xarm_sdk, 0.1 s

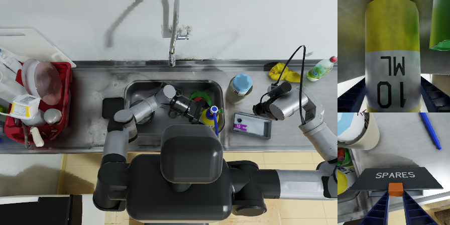R 301 -394 262, 24 -5 -97, -22 -98 0, 26. L 331 -189 113, -30 -84 -45, 94 -34 0, 88. Camera -18 29 1218, 33 0 -94, -1 -100 0
right.set_servo_cartesian([301.0, -394.1, 261.5, 180.0, -14.0, -12.8])
right.set_gripper_position(213)
left.set_servo_cartesian([331.3, -188.7, 112.8, 179.9, 63.1, 70.2])
left.set_gripper_position(723)

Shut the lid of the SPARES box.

right.set_servo_cartesian([291.7, -392.5, 257.8, 180.2, -12.6, -12.8])
right.set_gripper_position(160)
left.set_servo_cartesian([331.3, -188.7, 112.8, 179.8, 63.2, 70.1])
left.set_gripper_position(393)
